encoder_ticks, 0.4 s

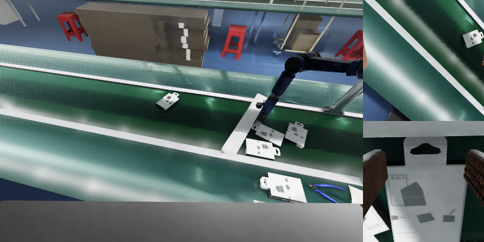R joints -14 39 -66 103 69 -28, 533 -417 68, -1 0 -100, 80 -60 0, 56. L joints -86 10 -86 76 -137 110, 282 482 678, 56 0 -83, 46 -83 31, 75. Torso joints 49. Base. Camera 23 -1 684, 64 0 -77, 1 -100 0
1892,2487,1299,3217,2835,1725,56,1075,2161,1075,2907,490,3298,75,49,0,0,2048

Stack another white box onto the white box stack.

1863,2508,1320,3217,2804,1707,57,1075,2161,1075,2907,490,3298,75,49,0,0,2048
